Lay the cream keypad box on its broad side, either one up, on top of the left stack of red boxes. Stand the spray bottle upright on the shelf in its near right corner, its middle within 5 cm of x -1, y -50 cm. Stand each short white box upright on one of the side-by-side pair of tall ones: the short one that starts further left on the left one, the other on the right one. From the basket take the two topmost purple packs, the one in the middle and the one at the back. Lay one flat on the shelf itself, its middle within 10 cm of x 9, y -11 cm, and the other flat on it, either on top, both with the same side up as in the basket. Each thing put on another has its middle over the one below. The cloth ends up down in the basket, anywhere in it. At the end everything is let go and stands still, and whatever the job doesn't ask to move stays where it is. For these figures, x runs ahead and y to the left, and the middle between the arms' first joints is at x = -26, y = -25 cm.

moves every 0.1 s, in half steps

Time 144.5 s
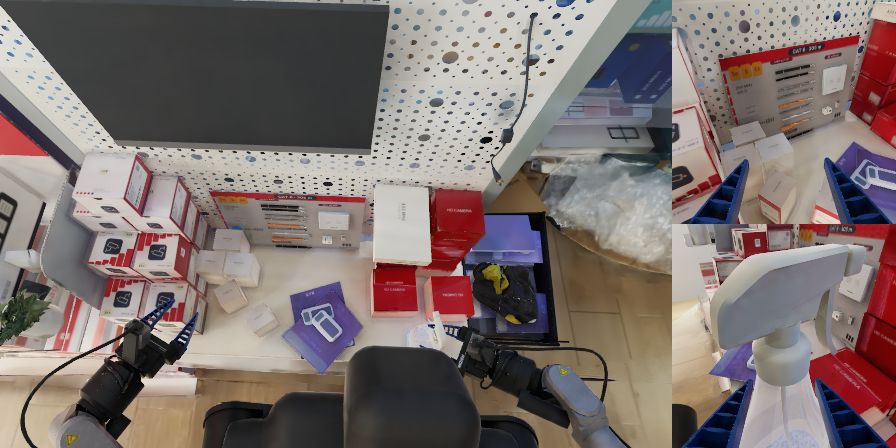C566 R554749288414528543545500589050e629695201 L418720300547526585588500452060e424730200

R560512505498508499490
R576518507498512499490
R547510505500508500490e490508484
R545518505498508499490
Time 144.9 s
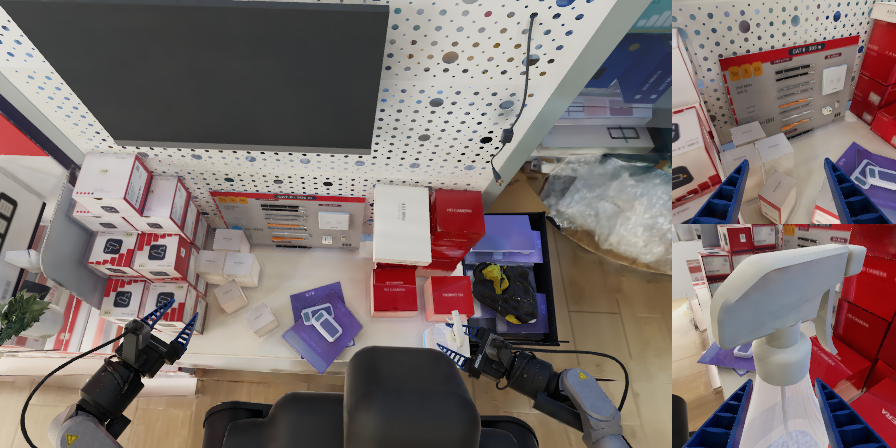C566 R565751289417529548550499587050e627695198 L418720300547526585588500452060e424730200

R558524508500510500490
R545518508500508500490
R525516504
R520518503500502500490
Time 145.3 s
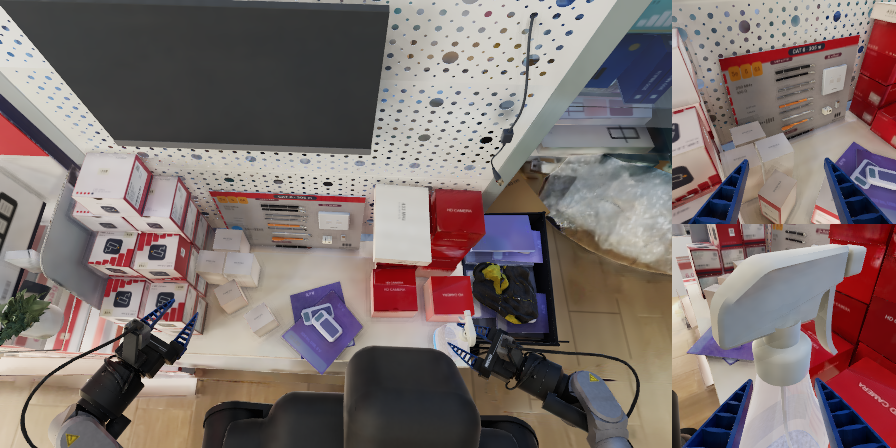C566 R573755290419529551553499585050e626698198 L418720300547526585588500452060e424730200

R515522504
R504518501
R498514499
R498514499
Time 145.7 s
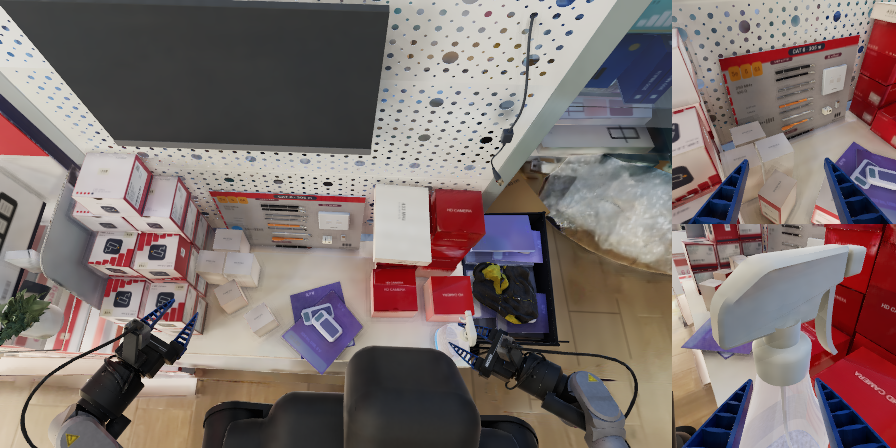C566 R574759291420530552554499584050e626700199 L418720300547526585588500452060e424730200

R501508498499502502540
R501504498499502502540
R501502498499500502534
R501502498500500500515
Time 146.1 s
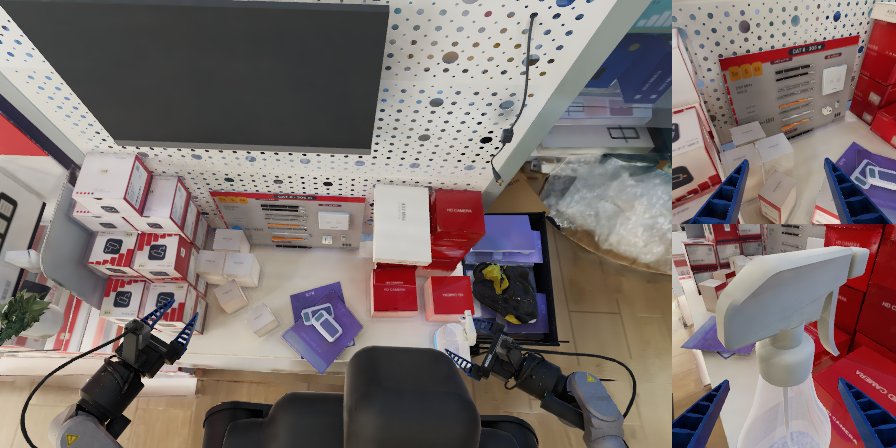C566 R574759291420529552554499584089e626701199 L418720300547526585588500452060e424730200

hold
hold
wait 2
R517500488
R532496479
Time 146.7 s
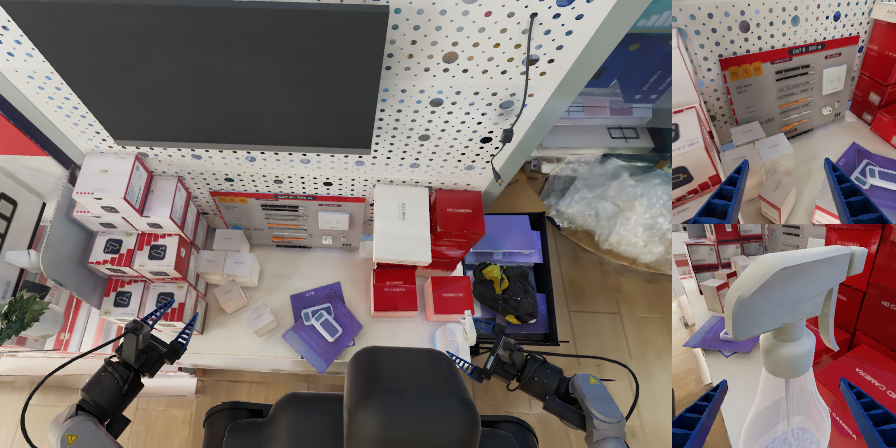C566 R576759289419529552554499584090e625700198 L418720300547526585588500452060e424730200

R544494474
R548490469
R557474464
R563458461
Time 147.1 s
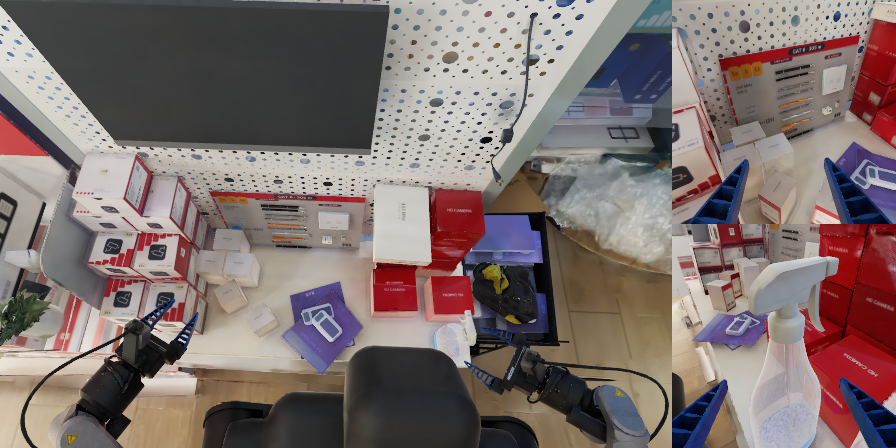C566 R586755283419529552554499584090e625695195 L418720300547526585588500452060e424730200

R555462467
R544472474e497480485
R524486486e496494492
R508496496
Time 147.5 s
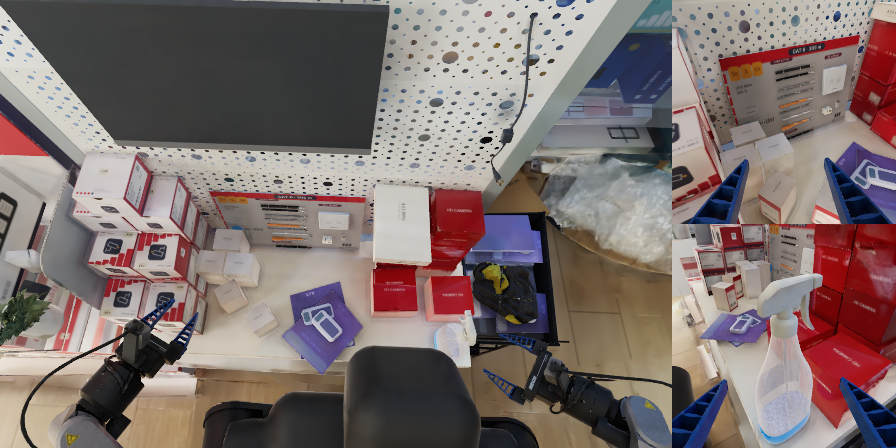C566 R593750278420529552554499584090e625691192 L418720300547526585588500452060e424730200

hold
hold
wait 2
L505502504499502502500e499500502
L514508514499508507500e490500510
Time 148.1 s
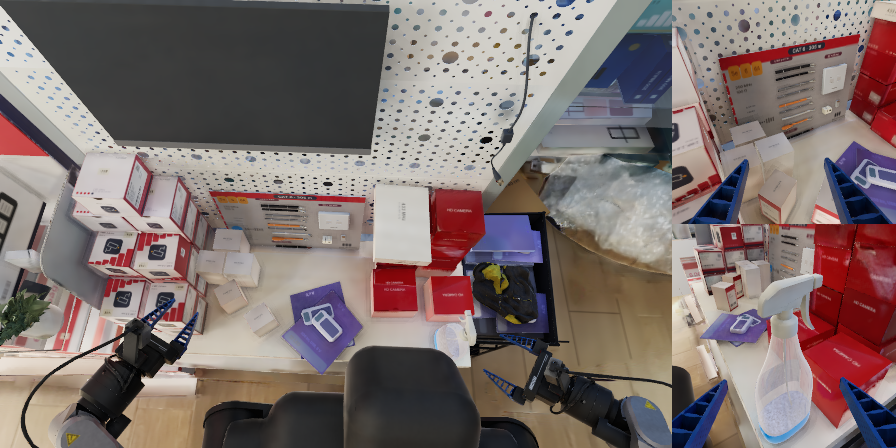C566 R593750278420529552554499584090e625691192 L418721301547527584587500451060e424730201

L533514526500516513500e480500522
L550520537501524518500e471498533
L562524545501532527500e461496543
L574530549502540532500e453490555
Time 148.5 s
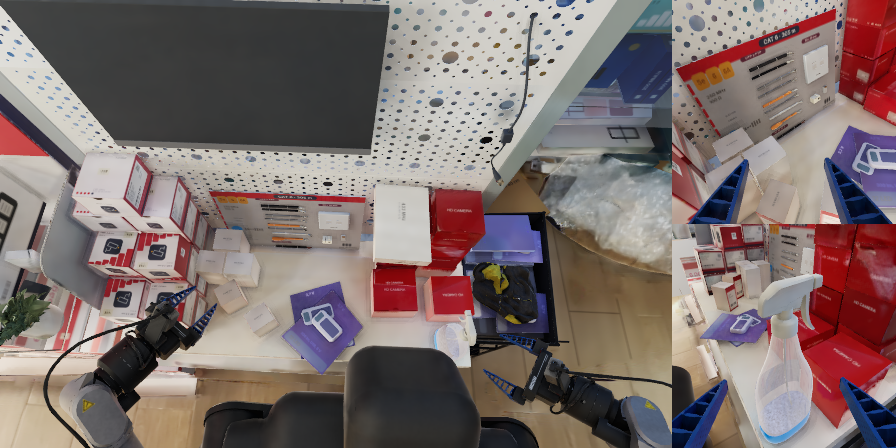C566 R593750278420529552554499584090e625691192 L428725309557535574575514436060e417729208

L582538548503546538500e450486562
L586544543503550544500e449480570
L585550535505552548500e451474574
L578554524507556552500e453468575
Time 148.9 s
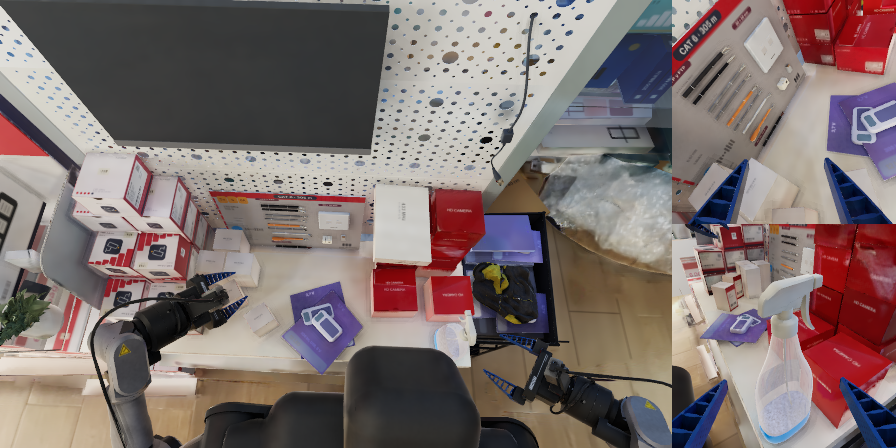C566 R593750278420529552554499584090e625691192 L445736317565554553539536415060e407725222

L566560517508558557500e454460576
L549564509508558560500e457452576
L532566502508556560500e464446571
L508564499509556562500e467442566
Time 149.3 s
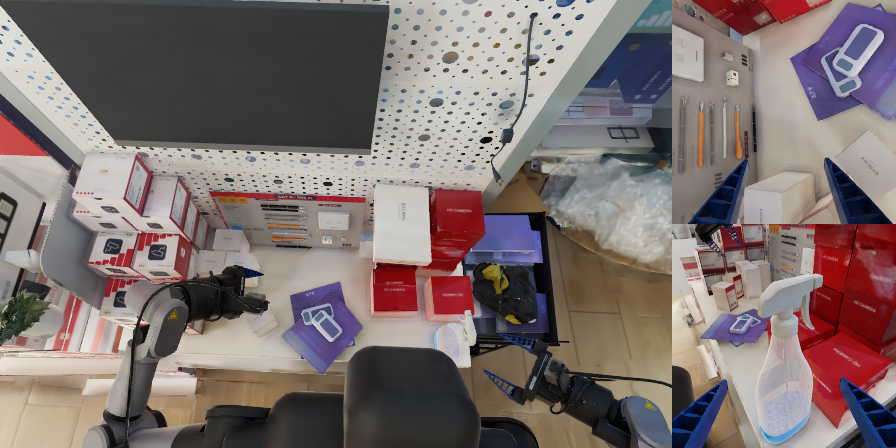C566 R593750278420529552554499584090e625691192 L453749318553578532483547413060e399715237

L487560497508554563500e471438561
L468554498507550562500e476434555
L454546496505548558500e481434546
L441536496503544554500e486436537
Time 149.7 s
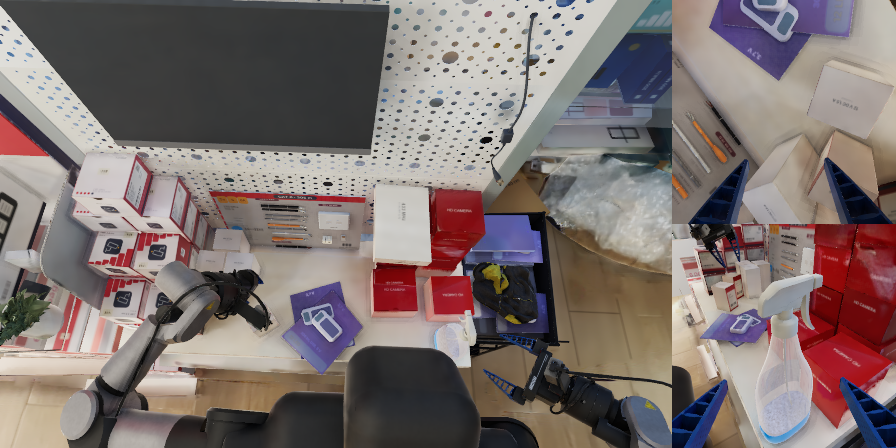C566 R593750278420529552554499584090e625691192 L445760318524594522436533431060e394702248

L433526497504538549500e487440528
L432518499502532545500e491446521
L436510500500526538500e493454518
L446504500499520530500e496462512
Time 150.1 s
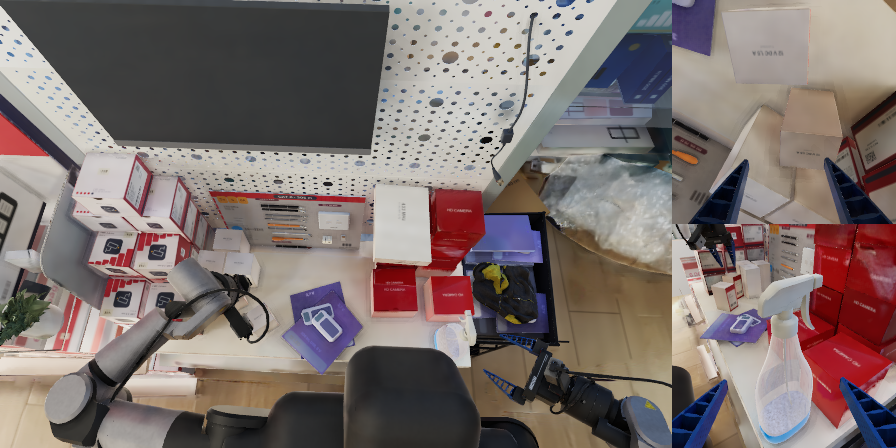C566 R593750278420529552554499584090e625691192 L432764317500598521415511448060e392692252

L457502499500514523500e497470507
L474500500500508513500e499482504
L492500501501504506500e499494502
L497500500
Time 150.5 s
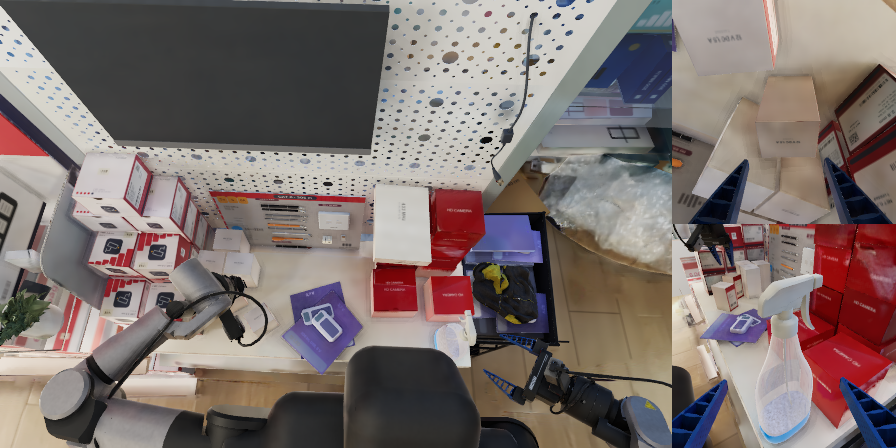C566 R593750278420529552554499584090e625691192 L427764318493598521412503452060e392688253

hold
hold
hold
hold
L500512500500500500524
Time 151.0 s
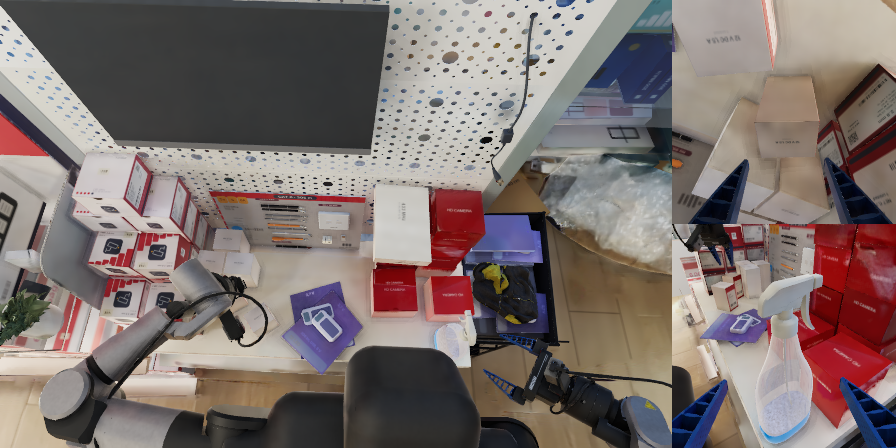C566 R593750278420529552554499584090e625691192 L427764318492597521412503453065e392688253

L499524502500498500524
L498532499498498499513e502494507
L500526500e501484508
L493522502499500502507
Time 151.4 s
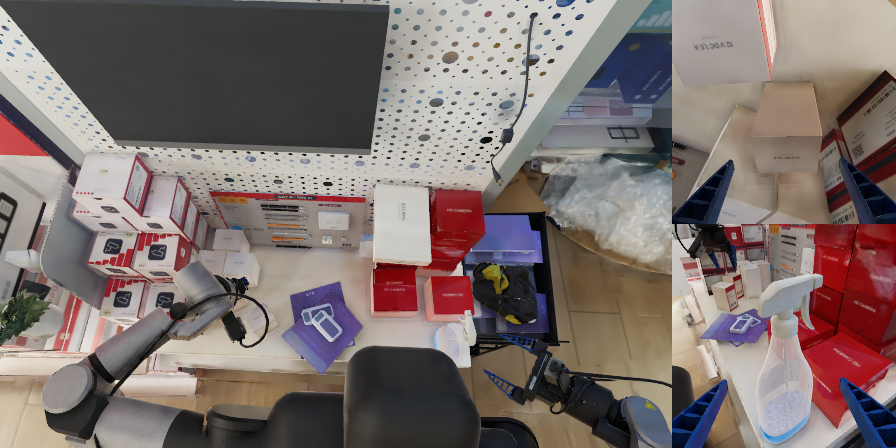C566 R593750278420529552554499584090e625691192 L427770318492598521412503452085e392688254

L496526505500500500507
L501530506
L500528503e502502510
L499528504e504500511
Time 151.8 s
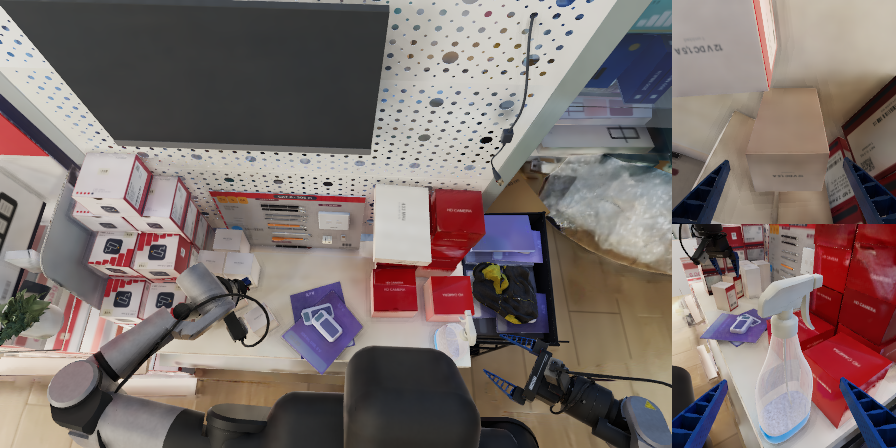C566 R593750278420529552554499584090e625691192 L427775319493598521412504452090e393690255

L495526506
L498530506
L501528506
L499526504
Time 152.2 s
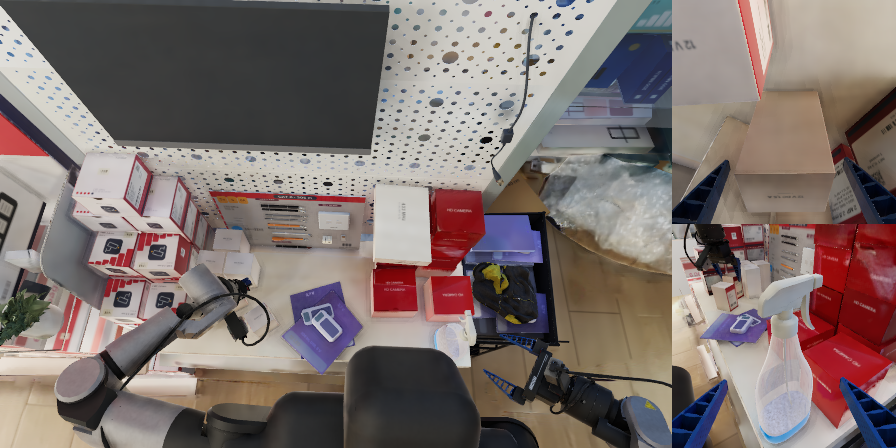C566 R593750278420529552554499584090e625691192 L426781320492598521412503452090e394693256

L502524504
L500524503e505504509
L500522503e504502511
L496516505
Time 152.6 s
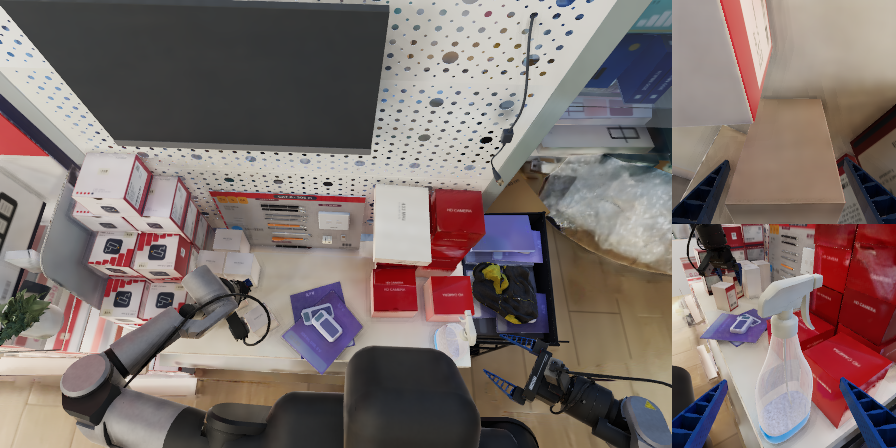C566 R593750278420529552554499584090e625691192 L425785321492598520413503452090e394694257

L499508504500500500460
L503504503500500500460
L502502501500500500460
L503502500500500500460
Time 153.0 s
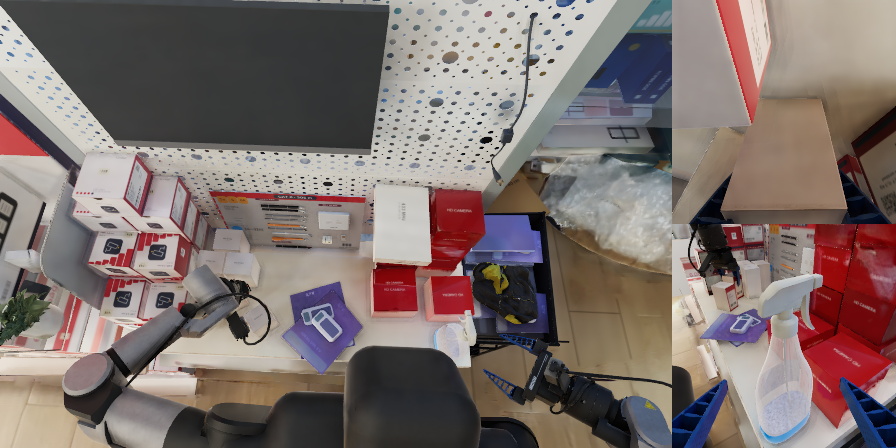C566 R593750278420529552554499584090e625691192 L425786321492598521413503452059e395695257

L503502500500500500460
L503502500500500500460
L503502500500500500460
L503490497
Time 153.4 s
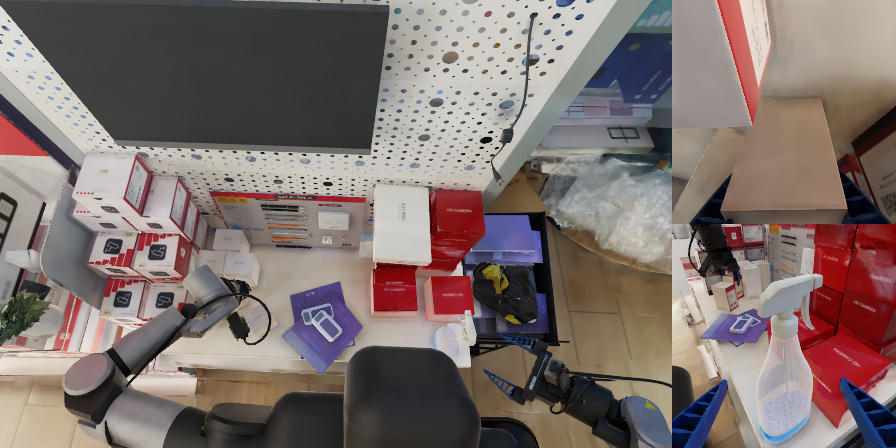C566 R593750278420529552554499584090e625691192 L426786321492598521413503452058e395695257

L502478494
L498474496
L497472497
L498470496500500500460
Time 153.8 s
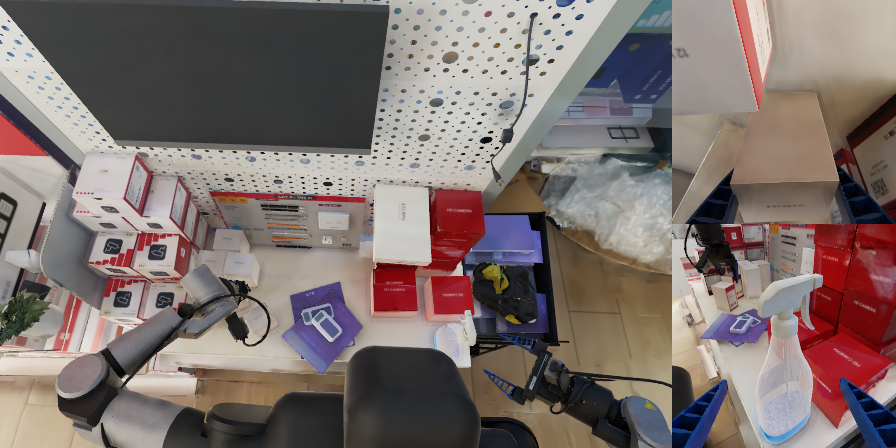C566 R593750278420529552554499584090e625691192 L426781320492598520413503452063e394691256

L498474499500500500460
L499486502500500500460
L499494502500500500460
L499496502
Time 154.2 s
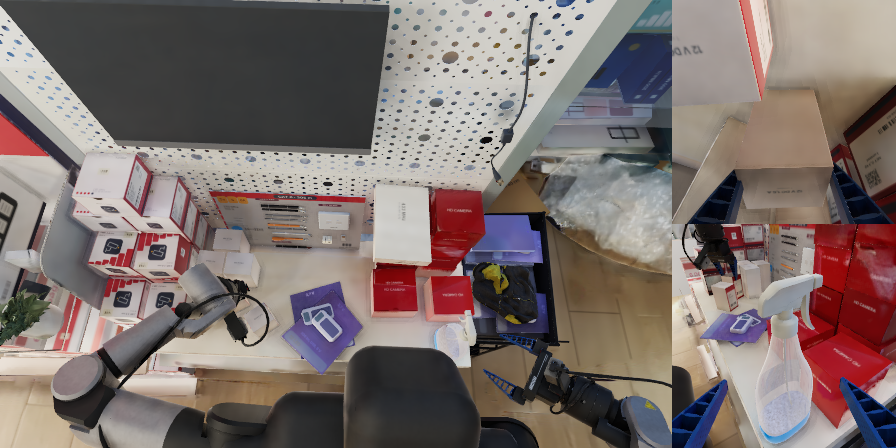C566 R593750278420529552554499584090e625691192 L426779319493598520412503452060e393690256

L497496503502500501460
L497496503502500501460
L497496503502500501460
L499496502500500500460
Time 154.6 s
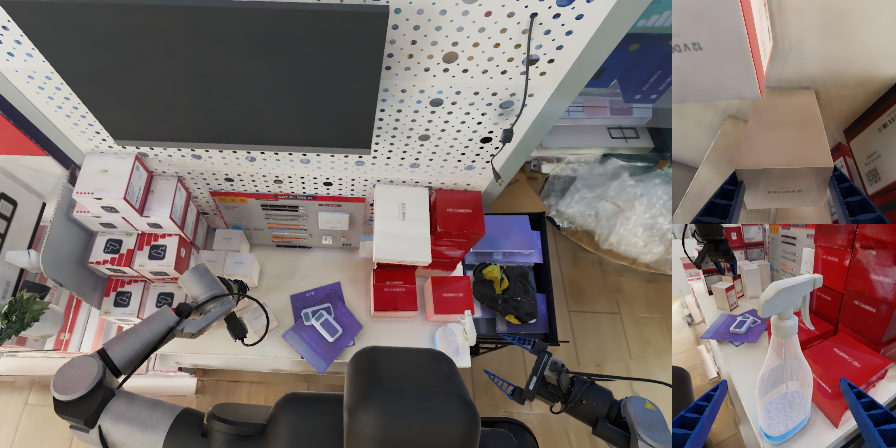C566 R593750278420529552554499584090e625691192 L426779319492598520412503452058e393689256

hold
hold
hold
L499500502500500500529
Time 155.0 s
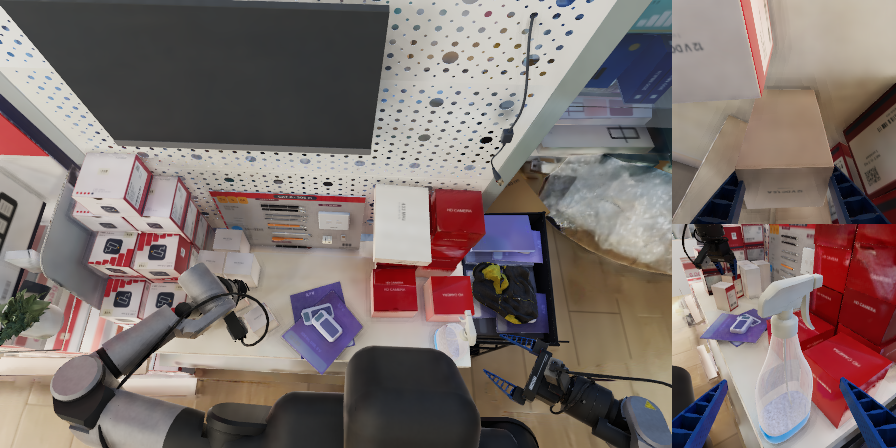C566 R593750278420529552554499584090e625691192 L426778319493598520412503452060e393689256

L499500502500500500529
L500500500500500500524
L501500498500500500505
hold
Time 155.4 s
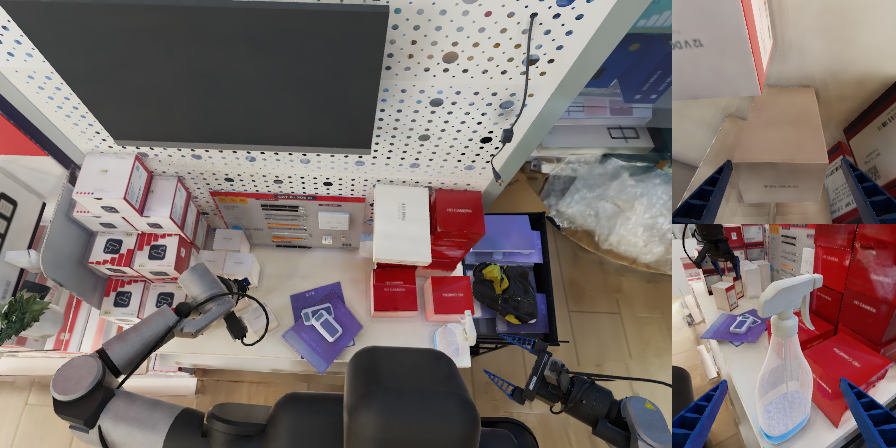C566 R593750278420529552554499584090e625691192 L426778320492598520412503452086e393690256

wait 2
L499512502
L497524503
L502530501
L503528500
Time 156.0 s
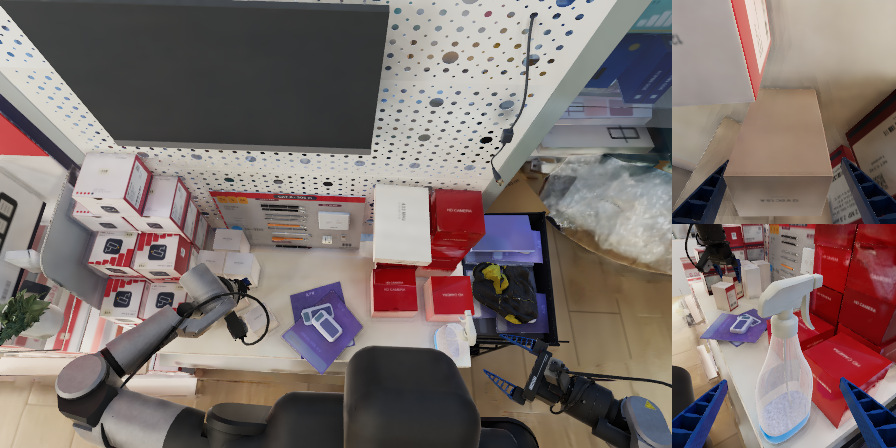C566 R593750278420529552554499584090e625691192 L425782321492598521413503452086e394692256

L503526500
L502526501
L502522501
L503512500500502500460
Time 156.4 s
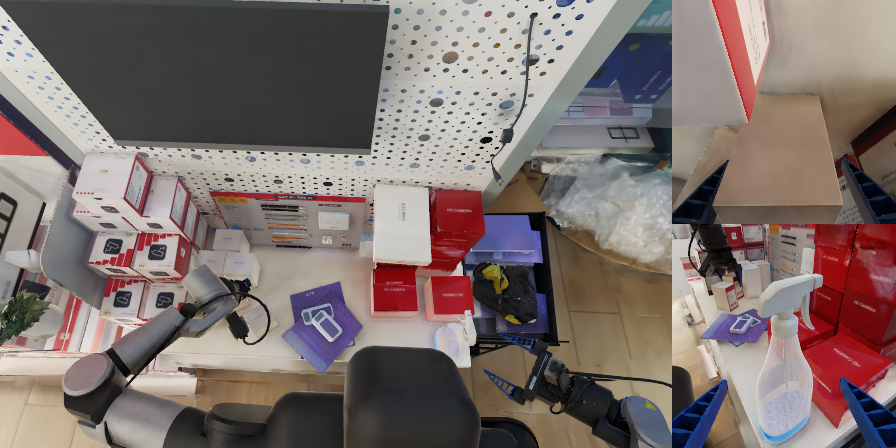C566 R593750278420529552554499584090e625691192 L425786321492598521412503452079e395695257

L503506497500502500460
L504504495498500499460
L504504495498500499460
L504504495498500499460
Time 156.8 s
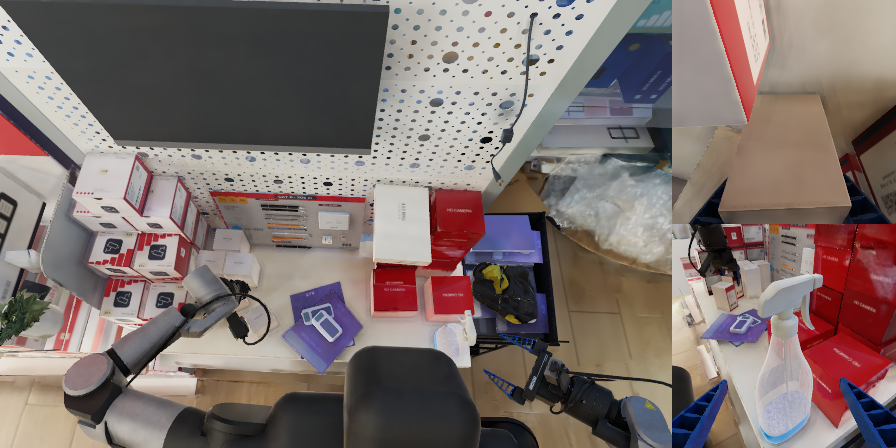C566 R593750278420529552554499584090e625691192 L425786321492597521412503452059e395695257

L504504495498500499460
L503504497498500499460
L504492495
L503480493
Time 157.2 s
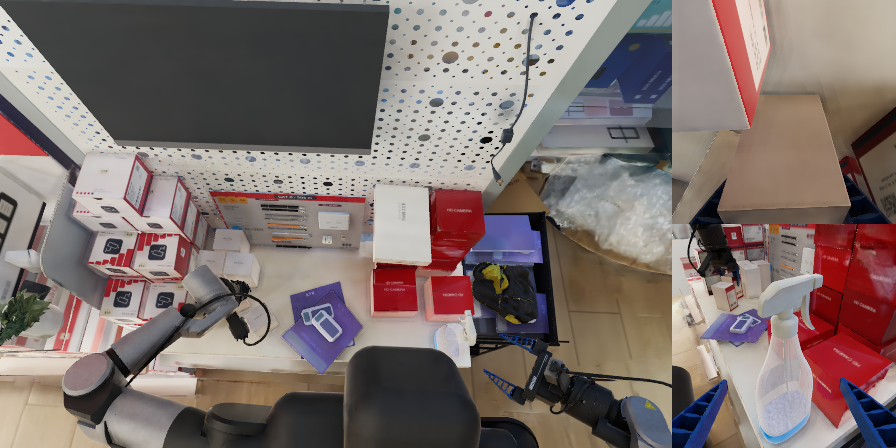C566 R593750278420529552554499584090e625691192 L426785320493598520412503452059e394694257

L501474496
L497470500
L498468499
L499470502
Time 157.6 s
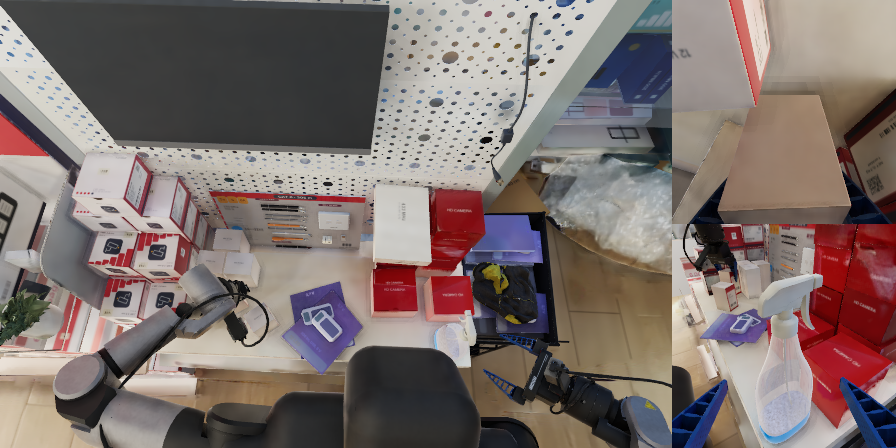C566 R593750278420529552554499584090e625691192 L426780319493598519412503452059e393690256

L499482504e497478503
L499492504e499484504
hold
hold
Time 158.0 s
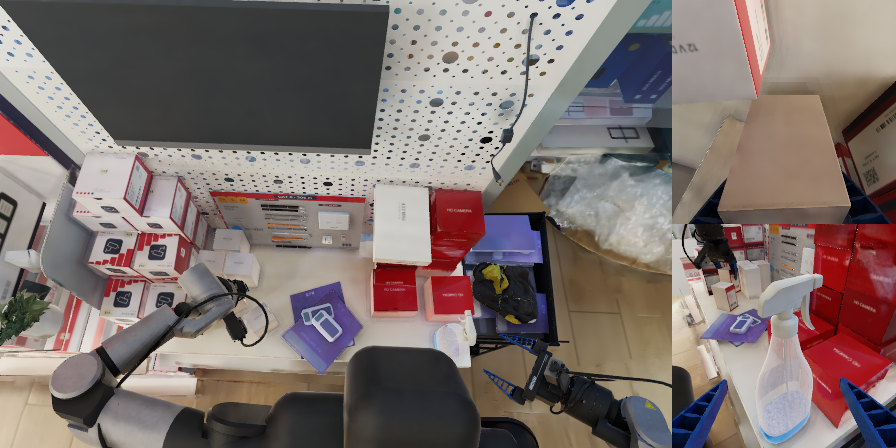C566 R593750278420529552554499584090e625691192 L426779319492598520412503452059e393688257

L499498504
L499498504
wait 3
L500488500500496500490
L500476500500492500490
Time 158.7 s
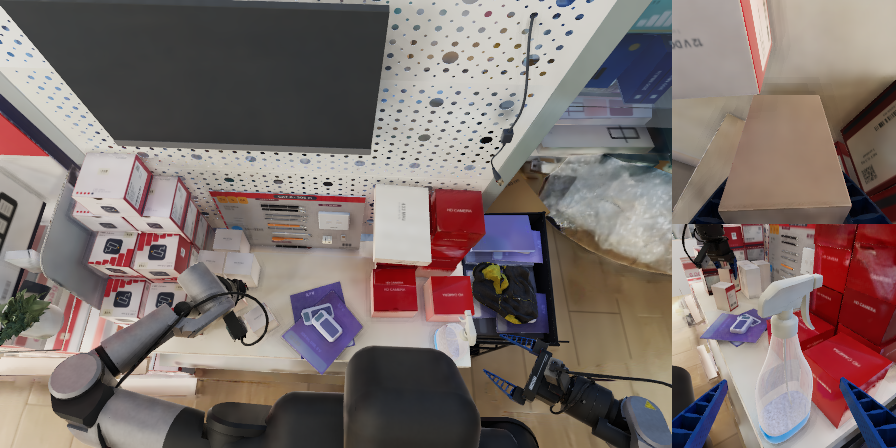C566 R593750278420529552554499584090e625691192 L425777319492598520413503450059e393687257

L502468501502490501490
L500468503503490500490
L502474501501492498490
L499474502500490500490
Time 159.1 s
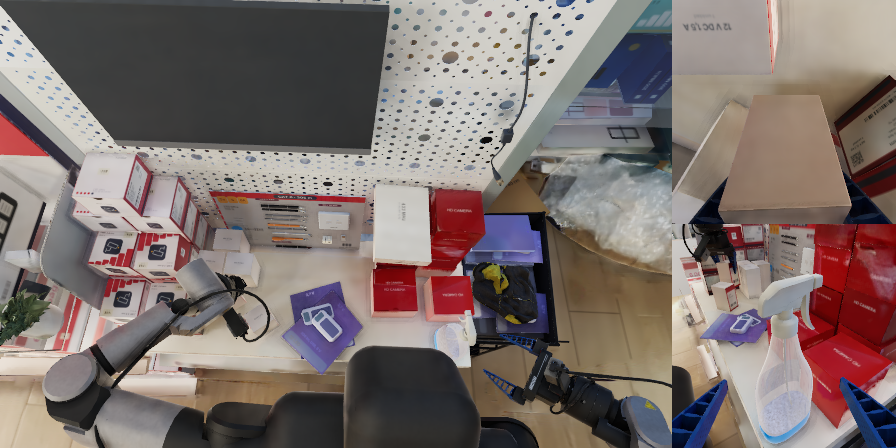C566 R593750278420529552554499584090e625691192 L425772319491598519417503444059e393684257

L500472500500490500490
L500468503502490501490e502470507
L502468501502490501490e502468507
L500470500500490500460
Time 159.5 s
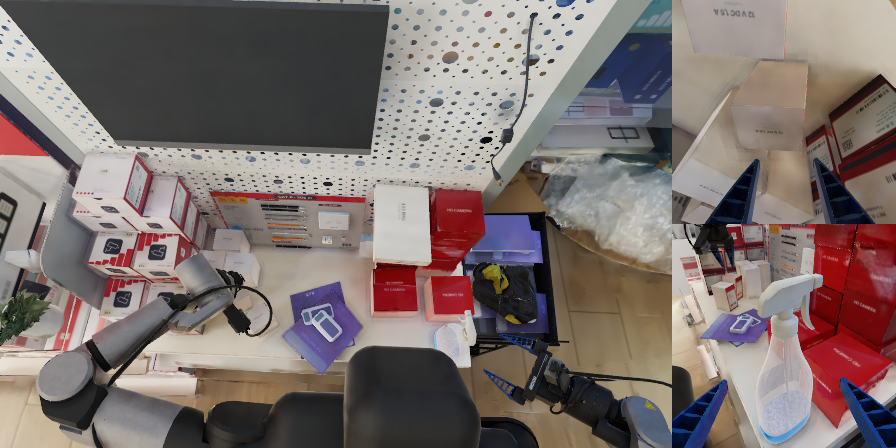C566 R593750278420529552554499584090e625691192 L425766319489598519422503437033e393679258

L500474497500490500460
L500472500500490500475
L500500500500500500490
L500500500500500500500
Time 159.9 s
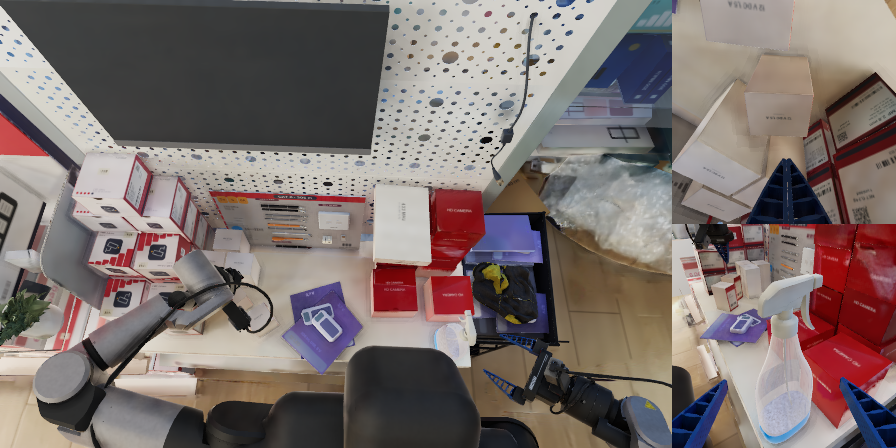C566 R593750278420529552554499584090e625691192 L425763319488598519425504434000e393678258

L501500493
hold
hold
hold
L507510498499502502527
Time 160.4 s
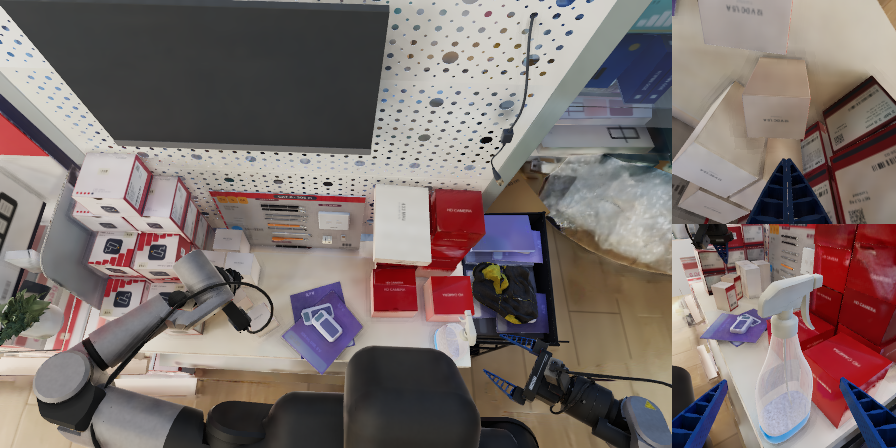C566 R593750278420529552554499584090e625691192 L425763319488598518425503434004e393678258

L514518496497504500527
L518524491497506500540
L513524493496504502530
L516528493496504502540
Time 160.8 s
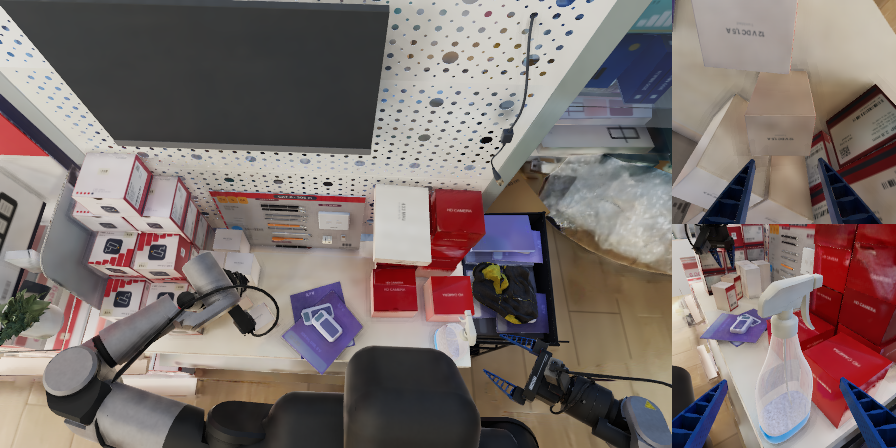C566 R593750278420529552554499584090e625691192 L428767318488598517423501436056e394682260

L517528495497504500531e507502516
L509518495497504500517e506488512
L498516499499502502512
L499524502500500500509
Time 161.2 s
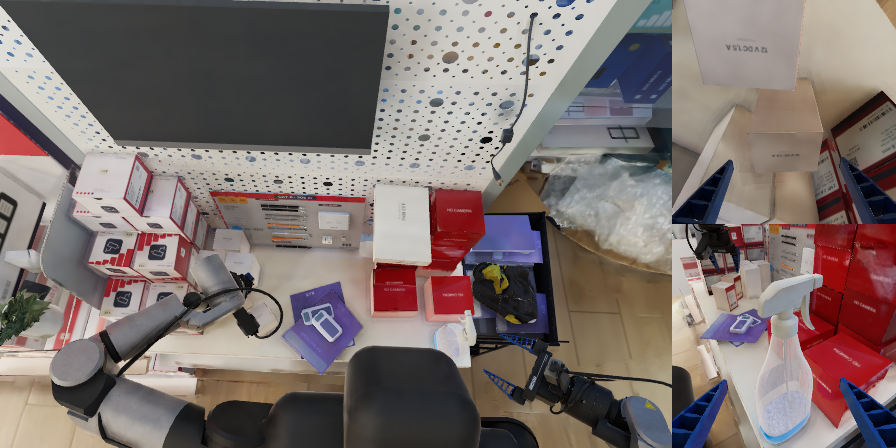C566 R593750278420529552554499584090e625691192 L430771317487598516422500438086e395682263

L502532501498500499505
L500526500
L497524500
L496528502e504504508
